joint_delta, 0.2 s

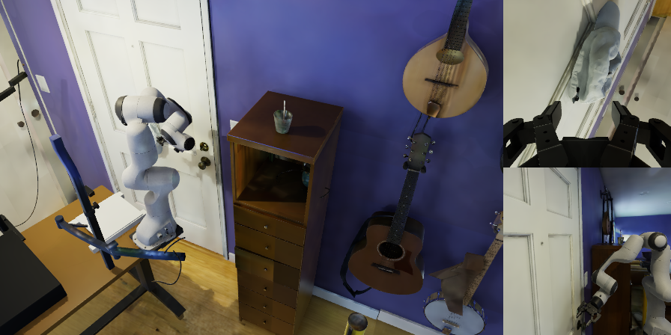R joints 37 -4 -5 -152 120 126 -44, -386 361 -367, -94 17 -29, -3 -90 -43, 59. Camera 1179 -681 856, -50 59 -64, 77 64 -1

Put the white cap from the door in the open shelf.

R525545524522594522476500
